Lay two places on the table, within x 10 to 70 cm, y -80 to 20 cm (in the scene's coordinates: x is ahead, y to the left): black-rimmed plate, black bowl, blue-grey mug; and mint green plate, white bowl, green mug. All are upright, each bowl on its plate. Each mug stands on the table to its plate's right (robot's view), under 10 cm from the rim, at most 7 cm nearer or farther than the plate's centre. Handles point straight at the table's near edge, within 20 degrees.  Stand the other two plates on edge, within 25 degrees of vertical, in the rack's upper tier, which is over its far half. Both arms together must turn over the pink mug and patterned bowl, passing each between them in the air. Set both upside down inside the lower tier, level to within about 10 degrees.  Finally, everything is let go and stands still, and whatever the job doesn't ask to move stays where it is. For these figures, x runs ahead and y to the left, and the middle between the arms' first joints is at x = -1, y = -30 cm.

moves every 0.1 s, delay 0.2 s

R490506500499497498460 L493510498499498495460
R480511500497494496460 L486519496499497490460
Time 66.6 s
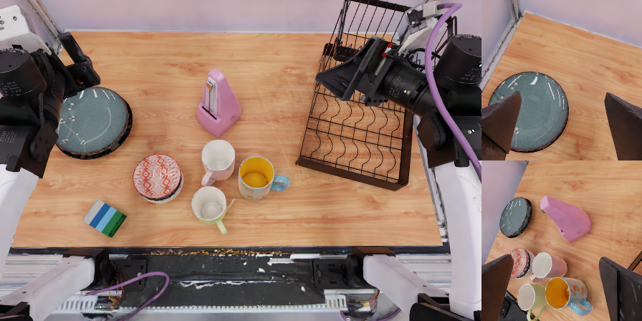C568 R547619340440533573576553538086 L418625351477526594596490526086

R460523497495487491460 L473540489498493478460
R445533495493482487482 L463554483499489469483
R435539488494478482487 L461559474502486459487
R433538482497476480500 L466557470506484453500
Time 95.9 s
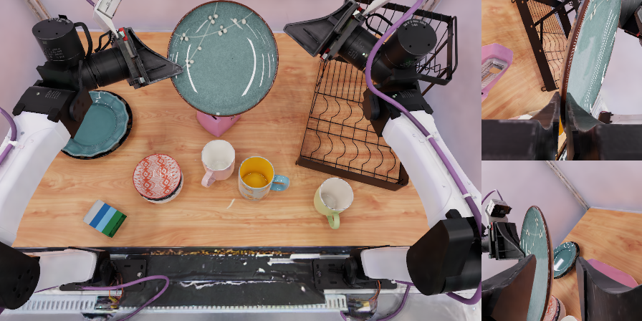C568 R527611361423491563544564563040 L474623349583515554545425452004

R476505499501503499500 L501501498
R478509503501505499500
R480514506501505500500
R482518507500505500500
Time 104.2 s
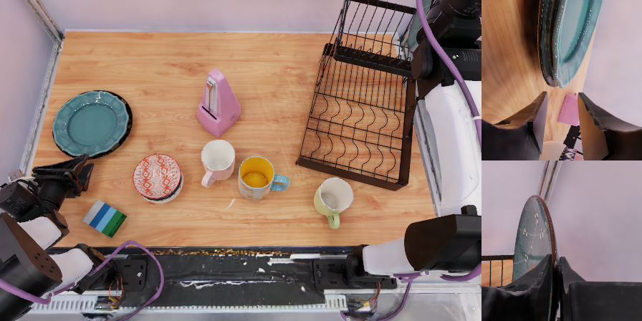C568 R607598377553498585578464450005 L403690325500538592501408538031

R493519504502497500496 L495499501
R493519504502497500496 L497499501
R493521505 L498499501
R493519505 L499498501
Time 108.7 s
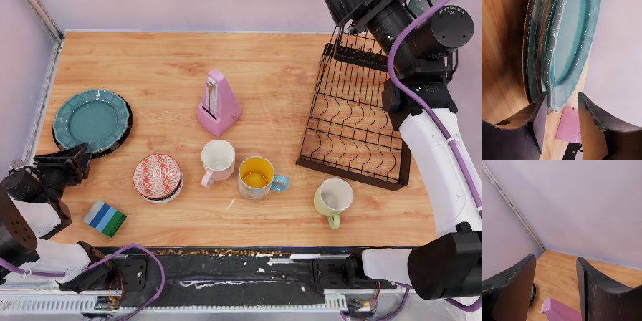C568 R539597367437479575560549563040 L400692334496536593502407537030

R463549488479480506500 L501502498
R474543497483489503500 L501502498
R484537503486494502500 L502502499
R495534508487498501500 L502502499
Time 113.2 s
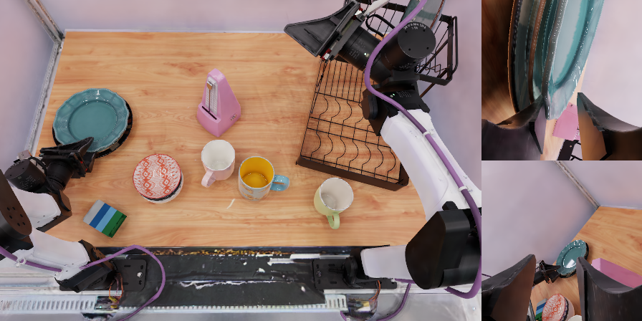C568 R527612361421488560538568563040 L403693339503537593500407537029

L488501507500495504500
L488503506500495504471
L488505505500495504471
L489503506502495504482
L489497507505496504495
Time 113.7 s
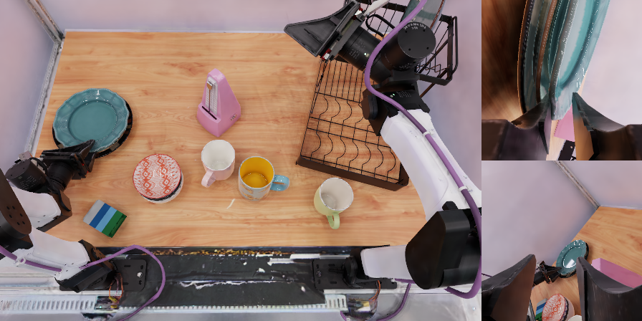C568 R527612361421488560538568563040 L402696338502541591499409541006

L489497507504496504495
L489496507503496504495
L490486507502496504496
L490476507502496504496
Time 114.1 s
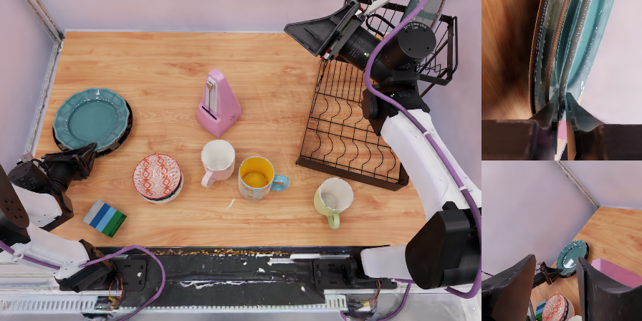C568 R527611361421488560538567563040 L403696338502539592500408539006

L495455508504499504496
L500436512507502504496
L512419516512510507496
L524407521517517509496
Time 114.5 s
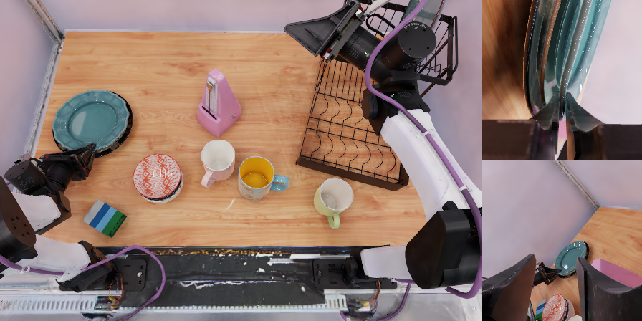C568 R527611361421488560538567564040 L403692336502543590498410543005

L534395525523524513496
L542386526527529515496
L548383524531532515496
L552383520532533515496
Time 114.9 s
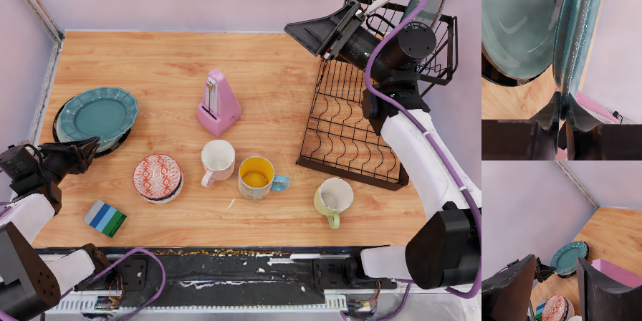C568 R527611361421488560538567564040 L413678338515545588507411545005

L557386515534535513496
L561388510535536511496
L566388508540537509496
L568388507543538508496
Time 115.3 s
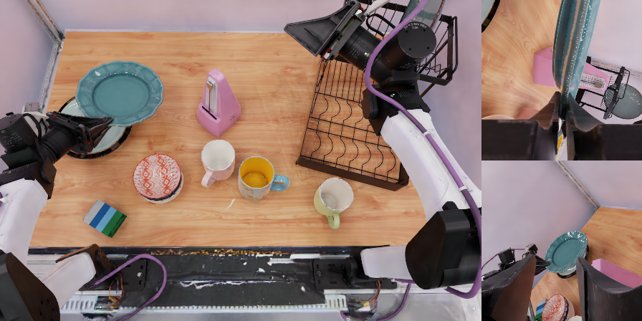C568 R527611361421488560538567564040 L430659342540539583525408531005

L574400507545540507496
L577413507545541506496
L578428506544540504496
L577435505545538502496
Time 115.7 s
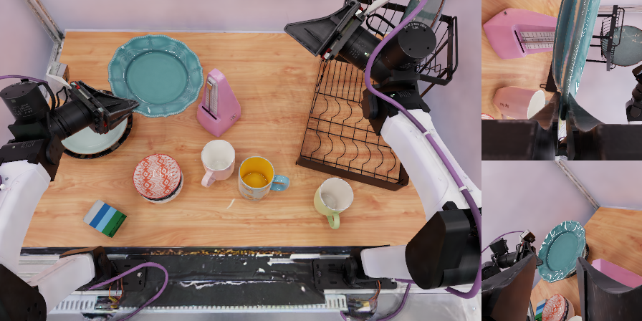C568 R527611361421488560538567564040 L452644343567528569535407503005

L560432505543529498496
L545426505541521495496
L525425505537512493496
L511427508535507493496
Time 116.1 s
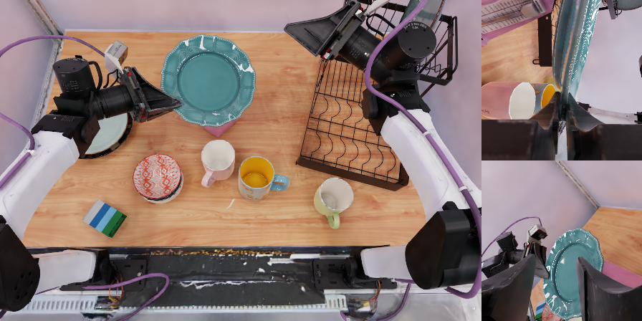C568 R527611361421488560538567564040 L474645343586524546535408482005

L505433509532504493496
L504437508530504493496
L504437507529504493496
L504437507529504493496
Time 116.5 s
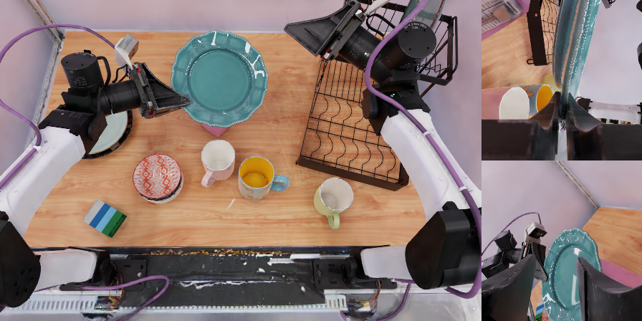C568 R527611361421488560538567564040 L475642343587521545534409476005

L503440507528504493496
L503448506525503494496
L501460504521501495496
L500472504516500496496
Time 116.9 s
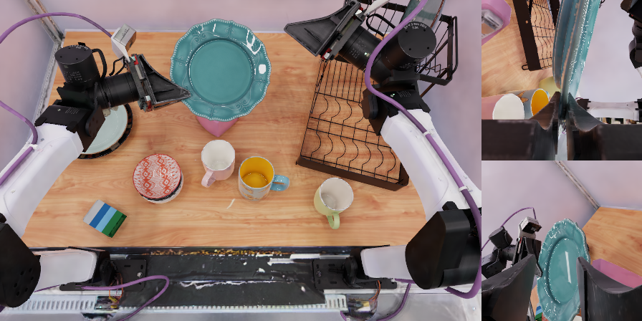C568 R527611361421488560538567564040 L476633344589513544531412465005

L499480504512498497496
L499484504510498498496
L498488504507498499496
L498493504505498499496
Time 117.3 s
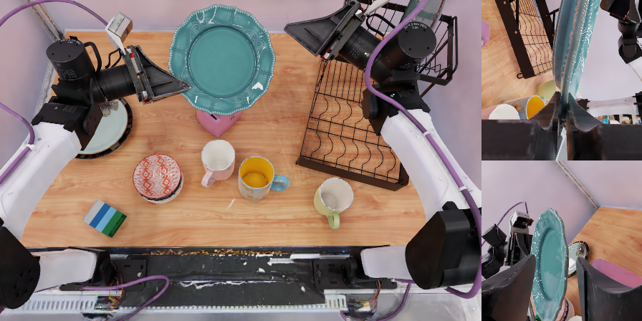C568 R527611361421488560538567564040 L477628344590507543528415456005

L498497505503498500496
L499499504
L499501504
L499502503
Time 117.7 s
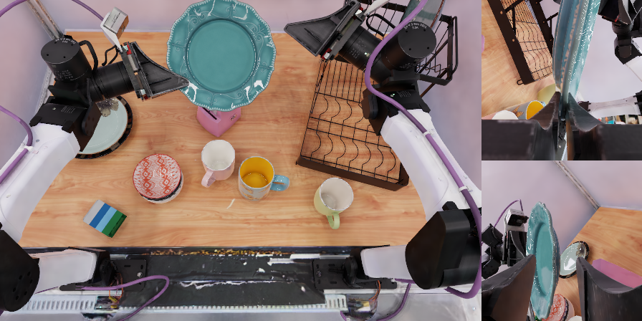C568 R527611361421488560538567564040 L477626344590504544527417452005

L499502503
R493501498500502498500 L499502503
R486502495501504495500 L500502502
R479505495502506494500 L500502502
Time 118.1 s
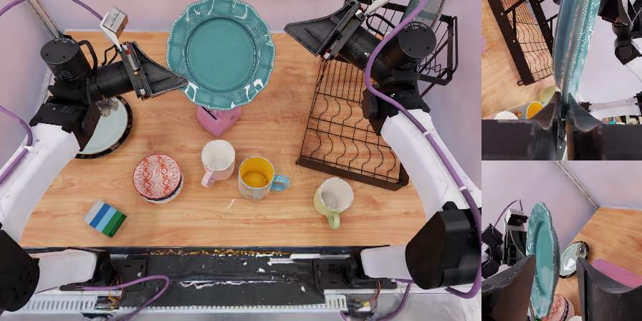C568 R526611361421488560538567564040 L476626344590504544528417452005

R477507494502507493500 L500502501
R479510497502507494500
R482517501501506496500
R484523504499505497500
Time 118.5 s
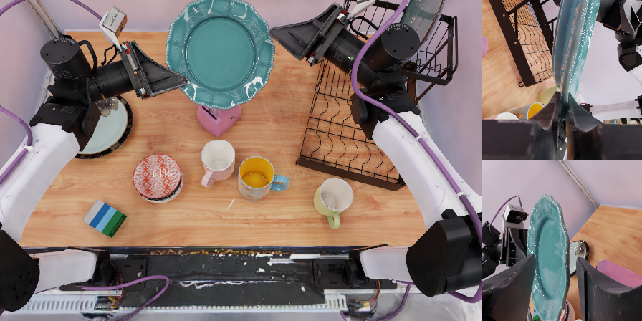C568 R518611359421489561541564565040 L476626345589504545528417452005

R482527504498504497500 L500502500
R487525503498503497500 L501503500
R492522503498502498500 L501502500
R497519503 L501503500
